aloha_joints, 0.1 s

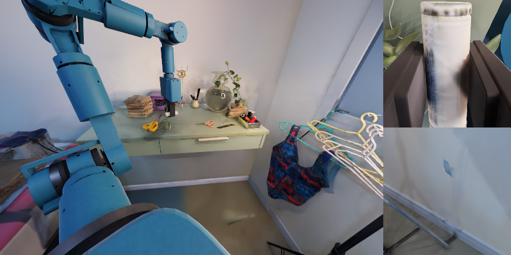R joints 70 -89 75 114 -31 -31 -153, 382 -417 -341, 92 0 -39, 1 -100 3, 72. L joints -92 64 93 -101 -155 82 12, 344 521 98, -2 -3 -100, -24 -97 3, 18. Torso joints 0. Base. Head 47 29. Camera 36 39 327, 59 65 -47, 75 -67 1
[-1.612, 1.119, 1.621, -1.766, -2.713, 1.435, 0.208, 0.25, 1.214, -1.561, 1.306, 1.995, -0.542, -0.537, -2.671, 1.00, 0.000, 0.000, 0.000, 0.000, 0.823, 0.498]

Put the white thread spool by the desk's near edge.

[-1.580, 1.082, 1.534, -1.758, -2.672, 1.446, 0.084, 0.05, 1.214, -1.561, 1.306, 1.995, -0.542, -0.537, -2.671, 1.00, 0.000, 0.000, 0.000, 0.000, 0.821, 0.498]
